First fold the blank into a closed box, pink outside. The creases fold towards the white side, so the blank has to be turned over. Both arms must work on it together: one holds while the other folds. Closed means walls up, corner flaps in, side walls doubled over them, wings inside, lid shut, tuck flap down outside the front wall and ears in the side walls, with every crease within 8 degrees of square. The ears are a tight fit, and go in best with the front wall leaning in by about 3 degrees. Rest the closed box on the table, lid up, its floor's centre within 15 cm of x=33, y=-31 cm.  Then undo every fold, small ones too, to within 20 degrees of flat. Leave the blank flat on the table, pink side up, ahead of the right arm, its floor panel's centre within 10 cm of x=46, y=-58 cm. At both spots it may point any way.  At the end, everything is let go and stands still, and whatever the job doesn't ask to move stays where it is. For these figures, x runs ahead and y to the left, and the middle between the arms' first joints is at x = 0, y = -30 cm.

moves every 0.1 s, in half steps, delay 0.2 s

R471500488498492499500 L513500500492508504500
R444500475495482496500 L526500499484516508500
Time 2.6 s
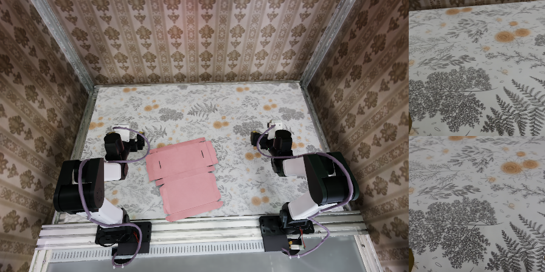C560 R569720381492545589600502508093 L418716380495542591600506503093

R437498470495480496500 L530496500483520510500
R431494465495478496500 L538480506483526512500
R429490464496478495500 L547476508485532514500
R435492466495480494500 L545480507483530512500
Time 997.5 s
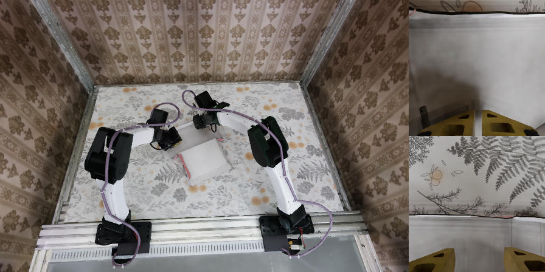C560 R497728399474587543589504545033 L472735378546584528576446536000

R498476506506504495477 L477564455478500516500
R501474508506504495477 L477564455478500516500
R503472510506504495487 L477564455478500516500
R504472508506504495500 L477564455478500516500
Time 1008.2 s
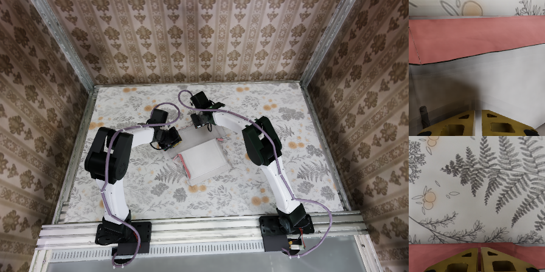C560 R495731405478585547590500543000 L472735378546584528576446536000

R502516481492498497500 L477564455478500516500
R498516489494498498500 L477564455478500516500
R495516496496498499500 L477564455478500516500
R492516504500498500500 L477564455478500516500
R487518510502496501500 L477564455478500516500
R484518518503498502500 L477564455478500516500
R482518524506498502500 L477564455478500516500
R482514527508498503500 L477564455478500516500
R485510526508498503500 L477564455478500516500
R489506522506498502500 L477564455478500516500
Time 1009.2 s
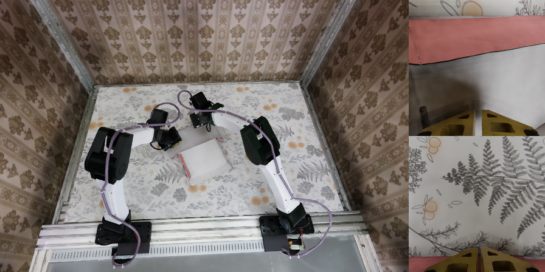C560 R493733407476584549590501543000 L472735378546584528576446536000

R489504524506498502500 L477564455478500516500
R489502524509498502500 L477564455478500516500
R491500526509498502500 L477564455478500516500
R489500527509498502500 L477564455478500516500
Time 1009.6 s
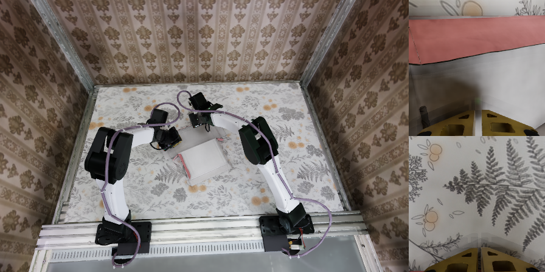C560 R492734408475583550590501543000 L472735378546584528576446536000

R490500530509498502500 L477564455478500516500
R490498533510498503500 L477564455478500516500
R492496527509498502500 L477564455478500516500
R495494524509498502500 L477564455478500516500
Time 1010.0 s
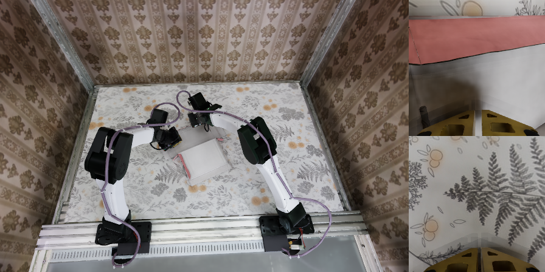C560 R491736410474582551590502543000 L472735378546584528576446536000

R496492522507498500500 L477564455478500516500
R497492520507498500500 L477564455478500516500
R497492520507498500500 L477564455478500516500
R498492519507498500500 L477564455478500516500
R498490519507498500500 L477564455478500516500
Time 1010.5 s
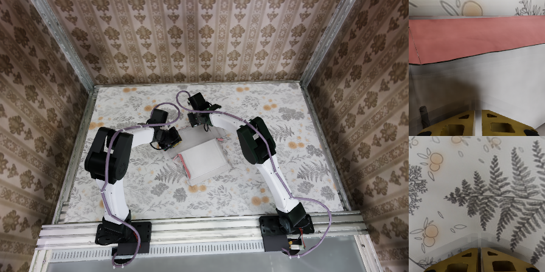C560 R490736411474582552590502543000 L472735378546584528576446536000

R498490519507498500500 L477564455478500516500
R500492517507498500500 L477564455478500516500
R501492516507498500500 L477564455478500516500
R501492516 L477564455478500516500
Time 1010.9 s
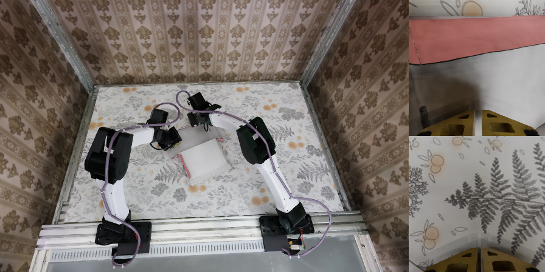C560 R490736411474581552590501544000 L472735378546584528576446536000

R501492516 L477564455478500516500
R500492513 L477564455478500516500
R499492512 L477564455478500516500
R498492509 L477564455478500516500
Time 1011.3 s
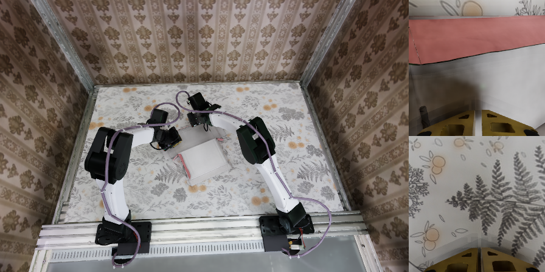C560 R490736411474581552590501545000 L472735378546584528576446536000

R497492508 L477564455478500516500
R498492506 L477564455478500516500
R499492504 L477564455478500516500
R499492504 L477564455478500516500
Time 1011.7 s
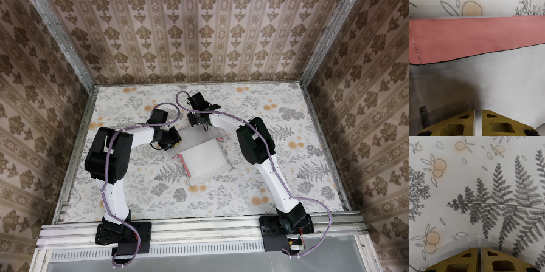C560 R490736412473580553589500545000 L472735378546584528576446536000

R499492504 L477564455478500516500
R499472504 L477564455478500516500
R499454504 L477564455478500516500
R500434503 L477564455478500516500
R499416504 L477564455478500516500
R497400508 L477564455478500516500
R497386508506502505500 L477564455478500516500
R498402506506502505500 L477564455478500516500
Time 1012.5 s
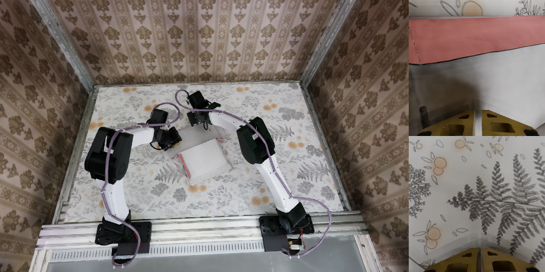C560 R490733412475582551589500545000 L472735378546584528576446536000

R499416504506502505500 L477564455478500516500
R499428504508502506500 L477564455478500516500
R498430506508502506500 L477564455478500516500
R496428509510502507500 L477564455478500516500
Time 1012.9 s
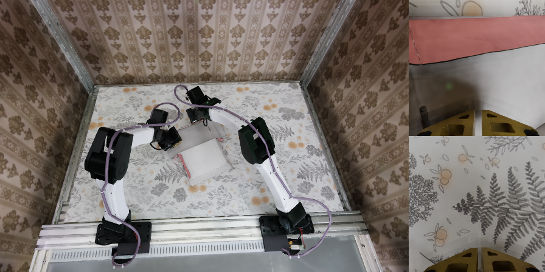C560 R490729411475583550589500545000 L472735378546584528576446536000

R496428509511502508500 L477564455478500516500
R494432511511502508500 L477564455478500516500
R496438509510502507500 L477564455478500516500
R497442508510502507500 L477564455478500516500
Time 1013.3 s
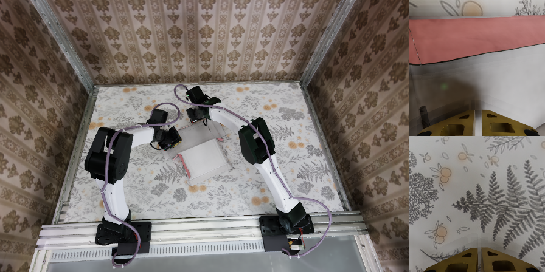C560 R490729411476583549589499545000 L472735378546584528576446536000

R498456506508500506500 L477564455478500516500
R498478503 L477564455478500516500
L477564455478500516500
R502518501 L477564455478500516500
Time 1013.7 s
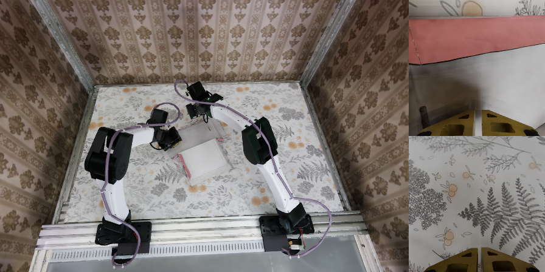C560 R489720412473580553589500545000 L472735378546584528576446536000

R500520500 L477564455478500516500
R500520500 L477564455478500516500
R500520500 L477564455478500516500
R500520500 L477564455478500516500
R501520498 L477564455478500516500
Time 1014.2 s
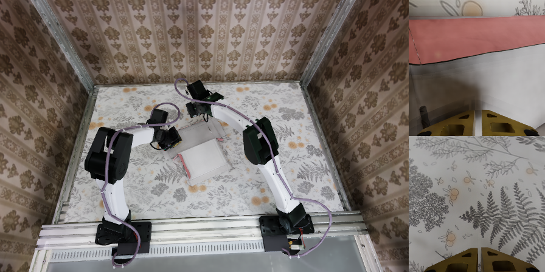C560 R489718413472580554589501545000 L472735378546584528576446536000

R501520498 L477564455478500516500
R503516500 L477564455478500516500
R501514498 L477564455478500516500
R501512498 L477564455478500516500
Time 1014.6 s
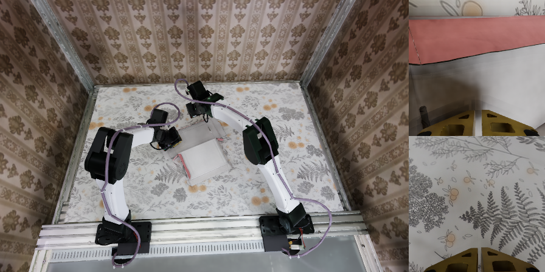C560 R489719413472580554589501545000 L472735378546584528576446536000

R501512498 L477564455478500516500
R500510500 L477564455478500516500
R500510500 L477564455478500516500
R500510500 L477564455478500516500
